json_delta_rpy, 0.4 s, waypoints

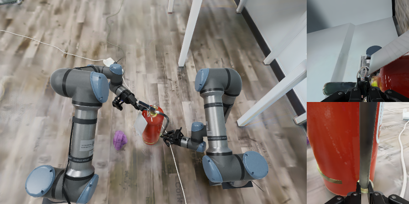R 314 -112 50, 45 77 -45, 86 -51 -1, 14. L 347 35 440, -76 -58 29, -13 -31 -94, 10. Camera -105 41 1279, 50 -8 -86, -8 -100 4

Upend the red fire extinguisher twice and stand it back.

{"right": {"position": {"x": 1.0, "y": -0.6, "z": -0.1}, "rotation": {"roll": -0.1, "pitch": -0.2, "yaw": -0.1}, "grip": 0.33}, "left": {"rotation": {"roll": 0.0, "pitch": 0.0, "yaw": 0.5}, "grip": 0.43}}
